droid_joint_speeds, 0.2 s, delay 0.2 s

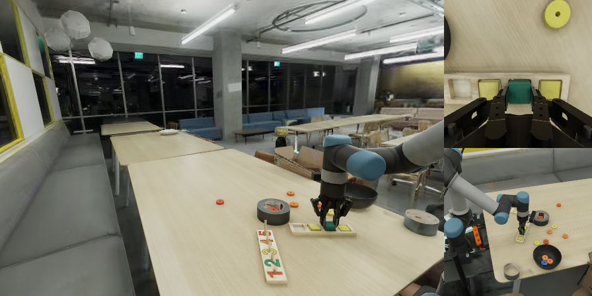R joints -221 -88 127 -129 -90 9, 405 -171 39, 0 0 -100, -76 -65 0, 30. Camera 195 563 477, 68 -69 -24, -72 -70 -3

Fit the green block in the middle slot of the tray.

[0.00, -0.06, -0.05, 0.11, 0.00, 0.00, 0.47]
